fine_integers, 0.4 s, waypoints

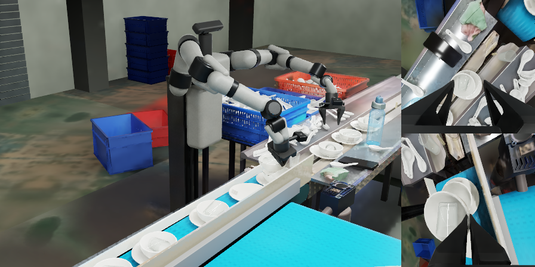R 481 -102 122, -11 41 -90, 90 -35 -27, 4. L 487 355 168, 20 -27 -94, -81 -58 0, 59. Base. Camera 1205 -1577 835, -57 75 -34, 80 61 0
48051,-10164,12239,-22783,-14819,-1907,363,48681,35485,16821,26282,-13543,4535,5933,0,0,0

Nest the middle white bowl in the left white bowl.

47437,-10220,11981,-25055,-11119,-2723,0,48680,35503,16812,26305,-13541,4535,5870,0,0,0
